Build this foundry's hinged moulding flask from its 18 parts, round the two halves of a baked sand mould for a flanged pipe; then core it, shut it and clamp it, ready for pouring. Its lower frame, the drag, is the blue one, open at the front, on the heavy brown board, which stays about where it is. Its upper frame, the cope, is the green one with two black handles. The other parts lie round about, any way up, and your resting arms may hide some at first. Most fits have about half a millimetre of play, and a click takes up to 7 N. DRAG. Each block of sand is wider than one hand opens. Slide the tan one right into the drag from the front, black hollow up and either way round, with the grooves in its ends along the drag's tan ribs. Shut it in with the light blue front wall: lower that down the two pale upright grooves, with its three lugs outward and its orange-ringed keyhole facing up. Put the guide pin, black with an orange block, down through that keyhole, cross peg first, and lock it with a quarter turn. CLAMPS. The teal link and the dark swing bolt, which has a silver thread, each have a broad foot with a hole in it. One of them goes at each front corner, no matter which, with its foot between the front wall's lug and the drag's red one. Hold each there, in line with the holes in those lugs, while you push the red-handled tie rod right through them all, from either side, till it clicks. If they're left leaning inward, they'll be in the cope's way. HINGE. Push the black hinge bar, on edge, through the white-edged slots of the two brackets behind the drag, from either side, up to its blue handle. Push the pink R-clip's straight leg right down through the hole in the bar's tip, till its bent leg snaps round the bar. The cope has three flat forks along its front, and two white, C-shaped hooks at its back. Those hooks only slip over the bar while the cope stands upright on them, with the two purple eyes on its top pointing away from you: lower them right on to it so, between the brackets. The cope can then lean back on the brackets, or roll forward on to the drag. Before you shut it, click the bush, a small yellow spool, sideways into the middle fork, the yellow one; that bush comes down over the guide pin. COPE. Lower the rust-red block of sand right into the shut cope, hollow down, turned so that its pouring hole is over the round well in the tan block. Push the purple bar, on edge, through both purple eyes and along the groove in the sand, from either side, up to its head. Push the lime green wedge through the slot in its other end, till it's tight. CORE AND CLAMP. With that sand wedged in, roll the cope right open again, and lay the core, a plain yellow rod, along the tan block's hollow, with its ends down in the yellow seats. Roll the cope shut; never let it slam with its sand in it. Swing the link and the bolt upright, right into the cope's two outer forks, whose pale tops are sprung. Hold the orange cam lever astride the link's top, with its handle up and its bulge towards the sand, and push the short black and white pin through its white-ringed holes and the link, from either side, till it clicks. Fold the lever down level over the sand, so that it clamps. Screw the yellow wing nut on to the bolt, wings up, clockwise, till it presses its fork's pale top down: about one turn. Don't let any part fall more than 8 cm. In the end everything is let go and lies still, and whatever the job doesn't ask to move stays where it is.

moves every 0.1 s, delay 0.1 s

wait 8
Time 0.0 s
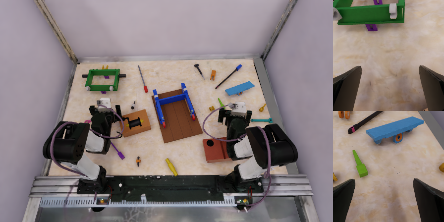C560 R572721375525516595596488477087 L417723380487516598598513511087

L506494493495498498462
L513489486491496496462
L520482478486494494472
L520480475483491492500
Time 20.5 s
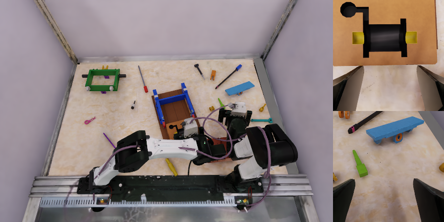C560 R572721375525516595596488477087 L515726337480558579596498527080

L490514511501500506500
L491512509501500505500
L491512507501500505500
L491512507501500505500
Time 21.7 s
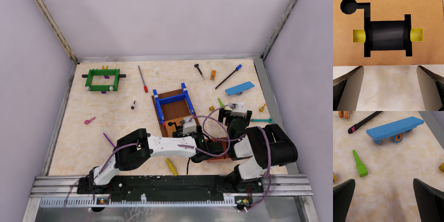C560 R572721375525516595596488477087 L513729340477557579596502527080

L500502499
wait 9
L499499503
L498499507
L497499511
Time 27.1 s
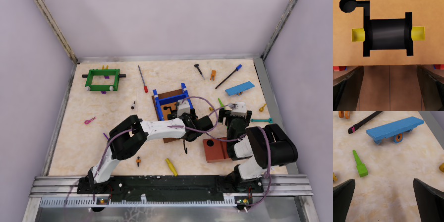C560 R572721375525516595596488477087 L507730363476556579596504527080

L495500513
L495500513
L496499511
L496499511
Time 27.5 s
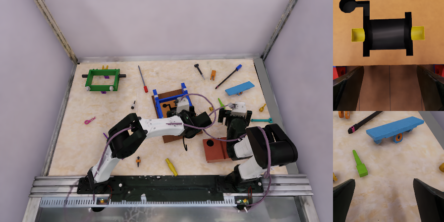C560 R572721375525516595596488477087 L506730367476556579596504526080

L496499510
L496500511
L495500513
L496500511
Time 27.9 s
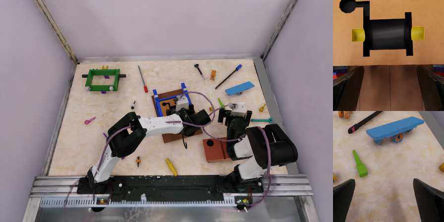C560 R572721375525516595596488477087 L505730369476556579596505526080

L497500508
L498500505
L497500505
L497500505
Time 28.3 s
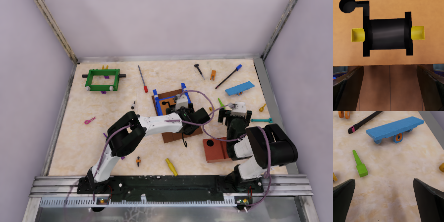C560 R572721375525516595596488477087 L505730370476556579596505526080

L497499505
L498497505
L498495505
L498495505
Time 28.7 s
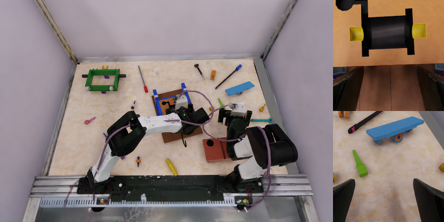C560 R572721375525516595596488477087 L505731370477558578597505525080

L498495505
L498495505
L498495505
L499495504
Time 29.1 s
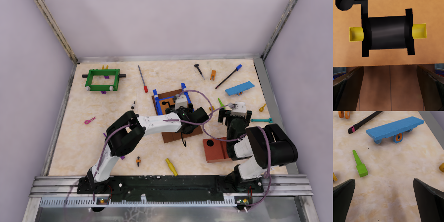C560 R572721375525516595596488477087 L505731370478559578597504525080

L498495504
L501495497
L503494490
L504485486
L505475482
L506463479
L508455477
L509465478
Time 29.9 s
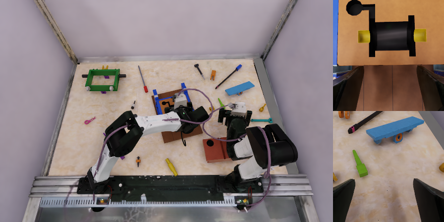C560 R572721375525516595596488477087 L504724370476556579596503528080

L507480479
L506497478496502502500
L506506477495503503500
L508507477495504502500
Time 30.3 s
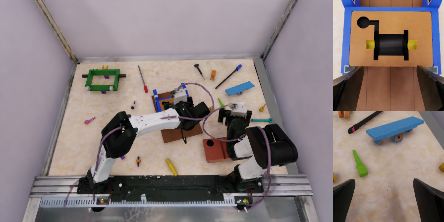C560 R572721375525516595596488477087 L504717370475554580596501530080

L510507478495504502500
L509506480496503502500
L506506486496502501500
L502507493497501501500
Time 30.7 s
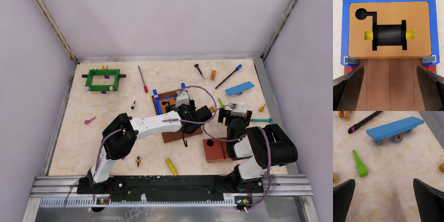C560 R572721375525516595596488477087 L506717366477555580596502527080

L498509498497500502500
L498509499497500501500
L498508500
L499507501
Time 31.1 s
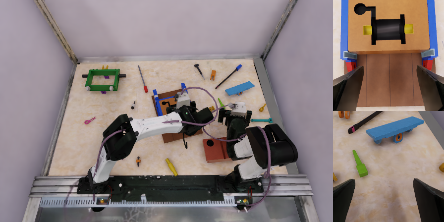C560 R572721375525516595596488477087 L507717364477556580597502526080

L499506502
L499505502
L499504502
hold
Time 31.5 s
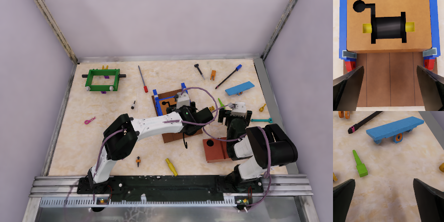C560 R572721375525516595596488477087 L506718364477557579597503526080

hold
hold
hold
hold
hold
